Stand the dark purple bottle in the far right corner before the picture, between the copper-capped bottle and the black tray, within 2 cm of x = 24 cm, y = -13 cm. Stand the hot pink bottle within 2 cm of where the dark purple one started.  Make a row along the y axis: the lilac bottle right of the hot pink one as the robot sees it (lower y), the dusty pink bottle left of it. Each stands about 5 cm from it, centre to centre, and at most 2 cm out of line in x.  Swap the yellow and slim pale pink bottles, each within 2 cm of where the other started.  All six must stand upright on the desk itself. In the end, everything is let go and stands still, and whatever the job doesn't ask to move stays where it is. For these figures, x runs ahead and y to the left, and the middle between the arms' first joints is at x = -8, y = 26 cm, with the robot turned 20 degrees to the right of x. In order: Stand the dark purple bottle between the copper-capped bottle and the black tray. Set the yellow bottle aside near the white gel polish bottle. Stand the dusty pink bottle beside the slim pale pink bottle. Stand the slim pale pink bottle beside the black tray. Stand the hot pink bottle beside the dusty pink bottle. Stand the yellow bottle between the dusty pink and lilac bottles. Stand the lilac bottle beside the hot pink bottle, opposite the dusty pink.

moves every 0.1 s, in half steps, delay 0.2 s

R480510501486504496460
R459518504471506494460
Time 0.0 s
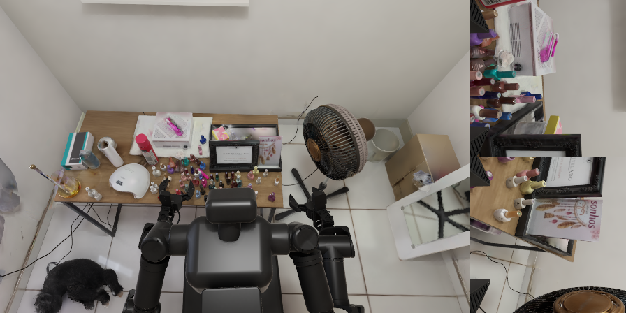C561 R575801373475555580595498531108e579759239 L431810395510528595599503489108e417782248

R425512514469506492460e602600627
R414514522469508488460e593650717
R399524518463508487465e633584738
R385530516460506484475e651532767
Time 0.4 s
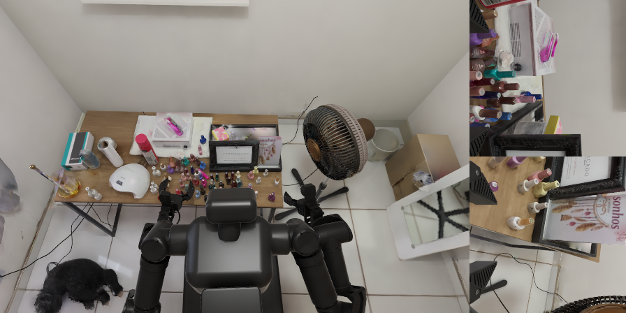C561 R566807373483571568598503521063e589769253 L431810395510528595599503489108e417782248

R389536503454504482487e643498762
R401546486450506479500e622480757
R445548472453504475500e588474698
R483546465463502477500e555472631
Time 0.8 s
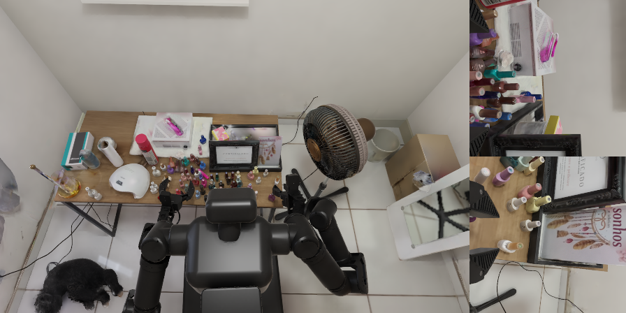C561 R547809380485579560598506516039e604775281 L431810395510528595599503489108e417782248

R503528478480500485500e526480562
R501508496495498495500
hold
hold
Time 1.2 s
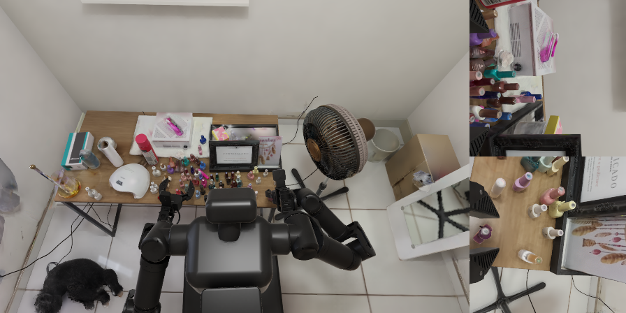C561 R546813376493587549599500515039e611773296 L431810395510528595599503489108e417782248

hold
hold
R502522498
R502544498
R501556494
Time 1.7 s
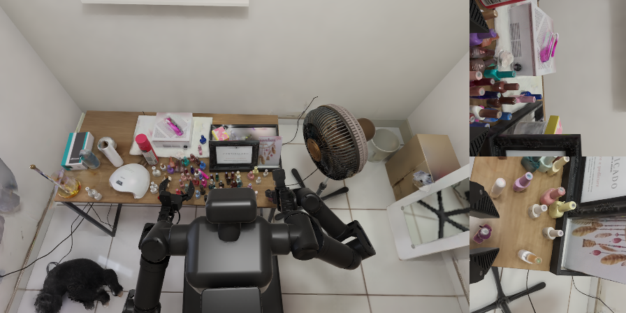C561 R546814377493586550599499516039e610773296 L431810395510528595599503489108e417782248

R499556494e490506470
R499540494e499500482
R499524494
R500512498500500500461
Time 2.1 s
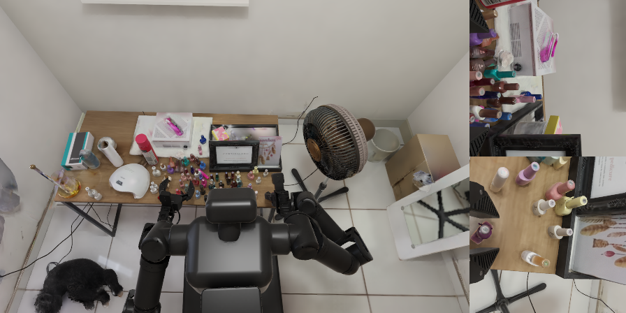C561 R546825376493587549599499516039e608775291 L431810395510528595599503489108e417782248

R498506498500500500461
R499502496500502500471
R498500498500500502484
R498478498500500502484
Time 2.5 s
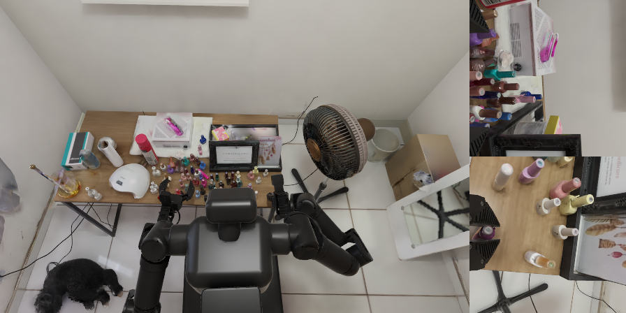C561 R547826376493587550599499515016e608775291 L431810395510528595599503489108e417782248

R500454498500500500484
R501460506
R501482508e511490512
R501496504
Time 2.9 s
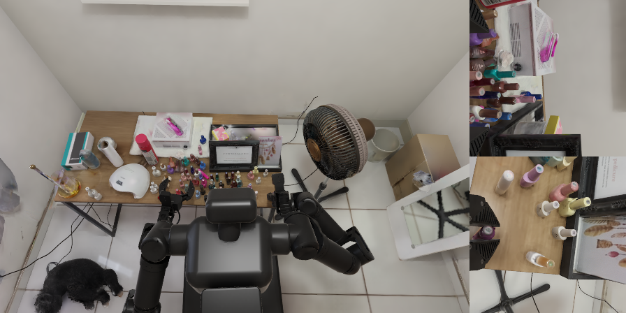C561 R546820376493587549599500515016e609774292 L431810395510528595599503489108e417782248

hold
hold
hold
R498474500
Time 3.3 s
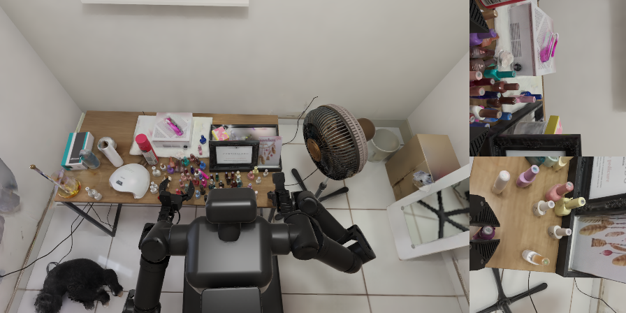C561 R547820376493587549599500515016e611772294 L431810395510528595599503489108e417782248

R498448500
R505412523502494500490
R509388540502488498490e566394592
R523400580506478497490e565364598
R532424605506466497490
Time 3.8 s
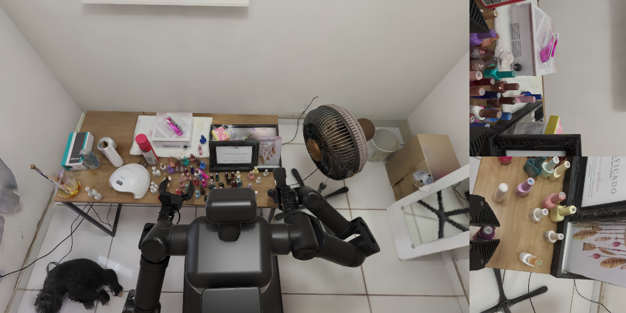C561 R546805378489588547598502520016e616763303 L431810395510528595599503489108e417782248

R540456623505462497490
R539478627505462497490
R534500608503470496490
R516512587502474500490
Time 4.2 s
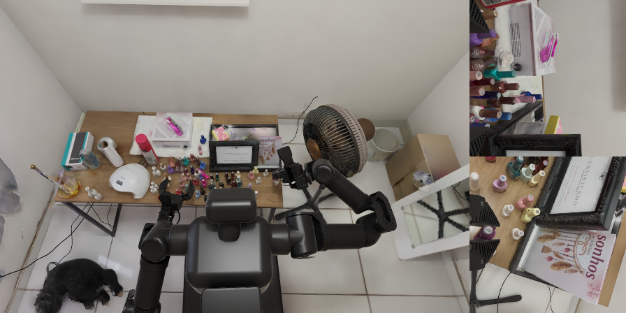C561 R552797399477587544588500547016e622748319 L431810395510528595599503489108e417782248

R502554547502486502490
R498590518e497526477
R493612491e511508461
R504612486
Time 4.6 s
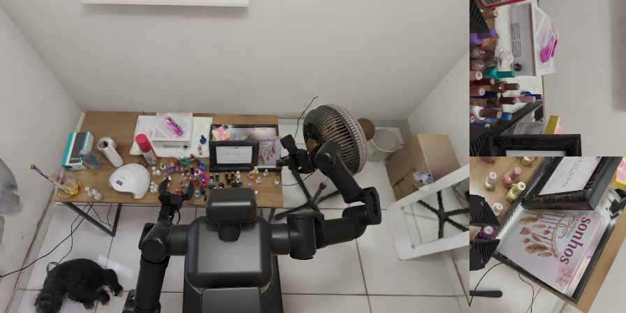C561 R553806412471586543583499556016e617756326 L431810395510528595599503489108e417782248

R496588485
R494562487
R497536495
R497522495
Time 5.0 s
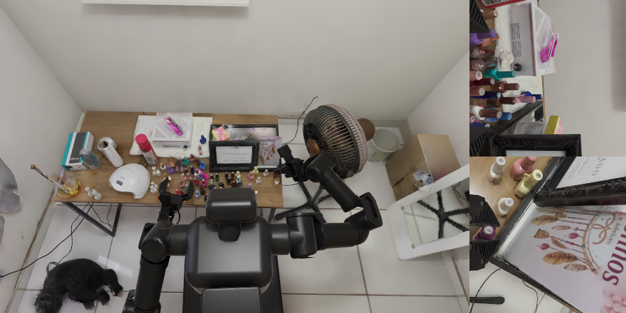C561 R554823411473586542582498557016e617758321 L431810395510528595599503489108e417782248

R496510497498500502518
R498506498498500502518
R500504500500500500516
R500502500500500500507
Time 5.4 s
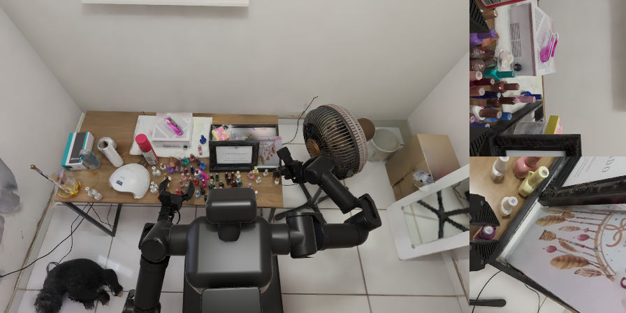C561 R554826410472587541582499557027e617759320 L431810395510528595599503489108e417782248

hold
hold
hold
hold
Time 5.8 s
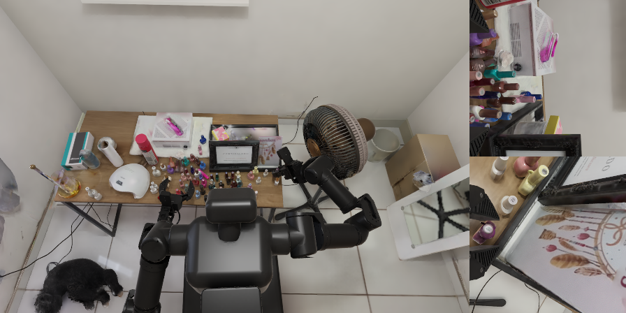C561 R554826410472587542582499557033e617759321 L431810395510528595599503489108e417782248

R498468500
R498436500
R494414511504496501495
R490418513504492499495
R457446516504480499500
R425474518504468501500e480490560
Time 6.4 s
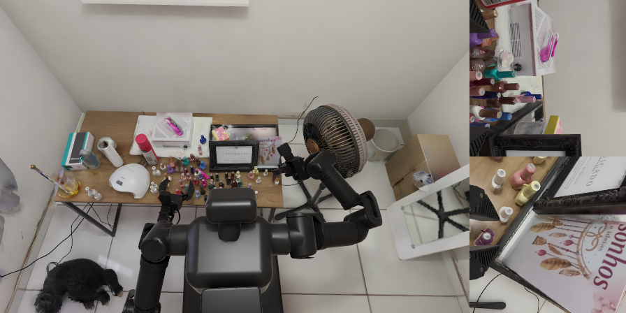C561 R552813409471587539581501559030e616757325 L431810395510528595599503489108e417782248

R407492513502462500500e475490565
R411494516502462498500
R415502514502464498500
R424510512502468500500
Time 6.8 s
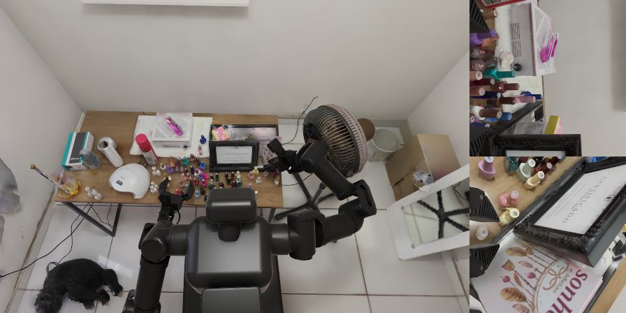C561 R533811412460587530561500579029e611756336 L431810395510528595599503489108e417782248

R454518508500480500500
R481524503500492498500e499490510
R495516503e504490503
R504504503
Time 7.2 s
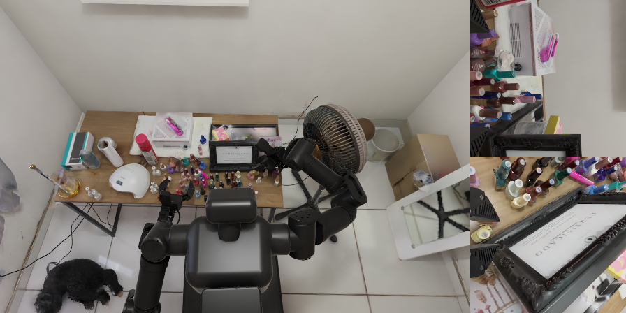C561 R524814413457587525550500586029e608756342 L431810395510528595599503489108e417782248

R505498505
R505498505
R504498503
R504498503
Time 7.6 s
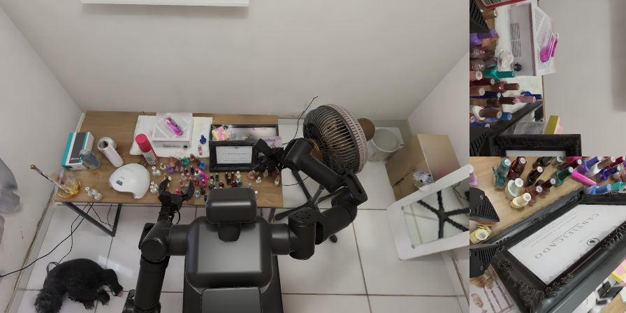C561 R524815413457587525550500586029e608755343 L431810395510528595599503489108e417782248

R504498503
hold
hold
hold
hold
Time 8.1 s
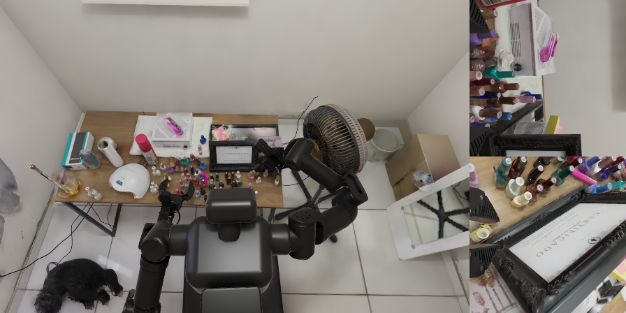C561 R525815413458587525550500586029e608755342 L431810395510528595599503489108e417782248

R502516500
R506534499
R507550491
R505552491
R501536492
R503524494
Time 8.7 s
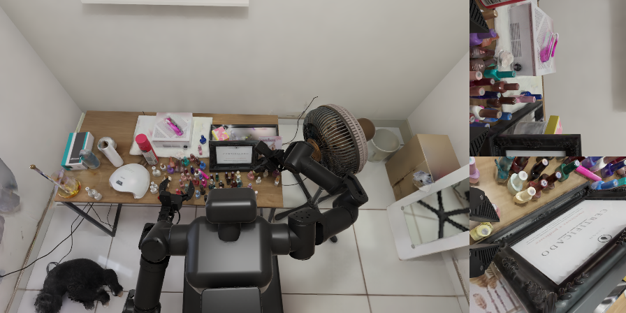C561 R525822414457586526550499586029e609756341 L431810395510528595599503489108e417782248

R500512498500500500471
R501508496500500500471
R503506496500500500480
R503506496498500500485
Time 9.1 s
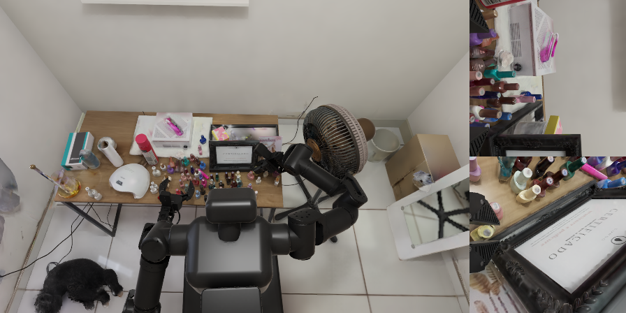C561 R525824413457586526550499586016e609757340 L431810395510528595599503489108e417782248

R503480496498500500485
R501456496498500500485
R497462506
R499482508
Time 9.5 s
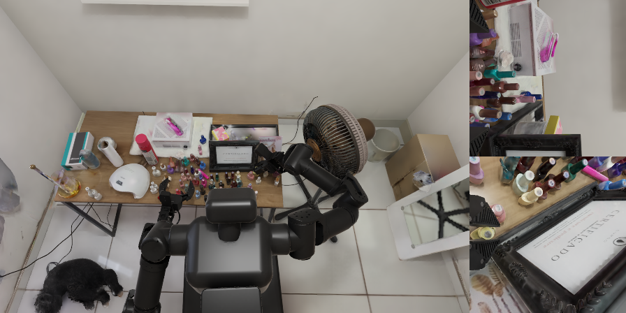C561 R526821412457587524550501586016e609756340 L431810395510528595599503489108e417782248

hold
hold
R500468500
R500436500
R500398500
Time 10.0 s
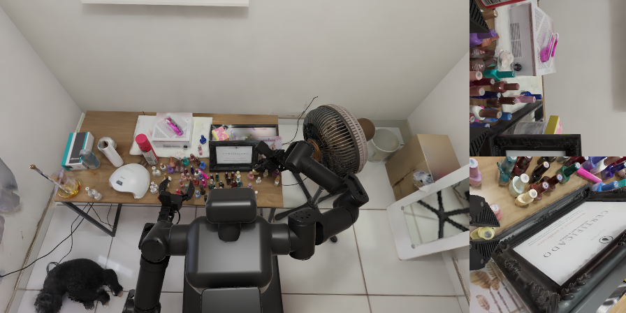C561 R526818412457587524550501586016e609754342 L431810395510528595599503489108e417782248

R501380492504502501490
R517414450504506501490
R533456408504508503490e562456430
R543522393500508500490e579442396
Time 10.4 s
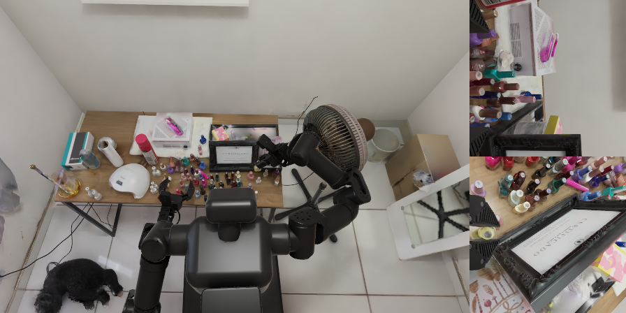C561 R527798407457586527552500585016e612749340 L431810395510528595599503489108e417782248

R545560407501510496490
R525604437496504497490
R512628471
R501610480494500499490
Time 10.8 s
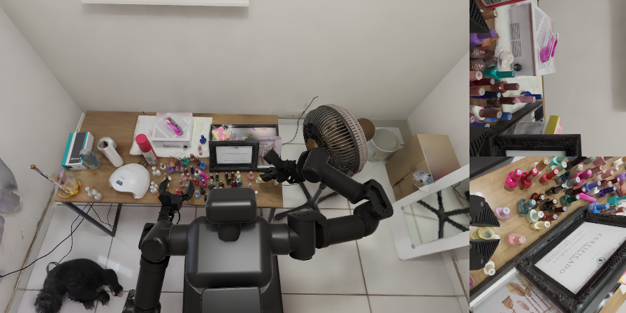C561 R534807392459586531557498582016e622742325 L431810395510528595599503489108e417782248

R499582482494500499490
R495546491
R495526491
R496510497500500502519
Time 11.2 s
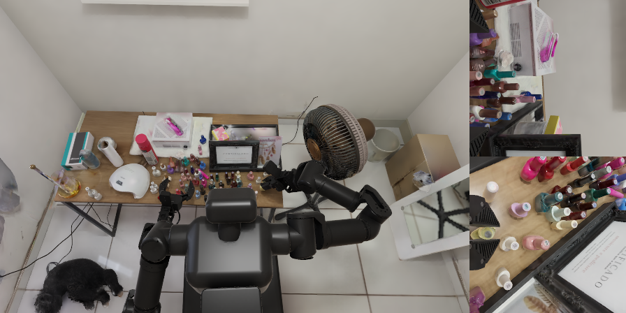C561 R535824389460587529557499582016e622745322 L431810395510528595599503489108e417782248

R498506498500500502519
R501506496498500500517
R500504498498500500507e498510498
hold
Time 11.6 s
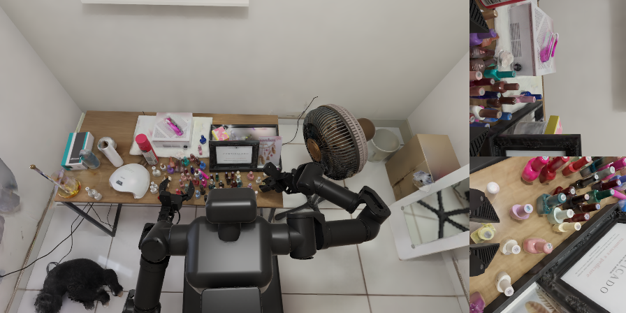C561 R534825389459587529557499582032e622746321 L431810395510528595599503489108e417782248

hold
hold
hold
R500468500
